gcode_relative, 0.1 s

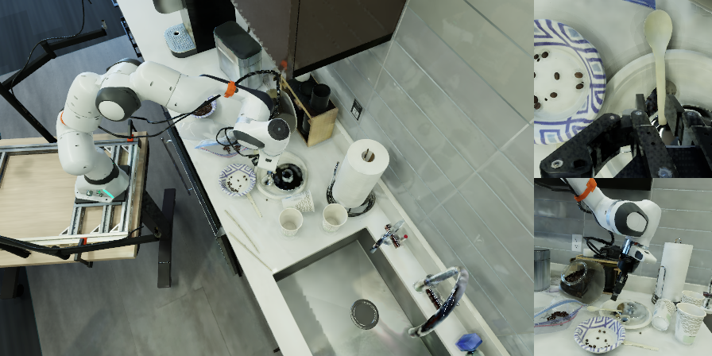R 657 -11 100, -11 24 -96, 88 47 2, 24. Camera 625 -707 1307, 2 46 -89, 100 -6 0

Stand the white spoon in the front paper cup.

G91 G1 X1.9 Y-2.1 Z-1.3 A0.1 B0.1 C-0.6 S23.6
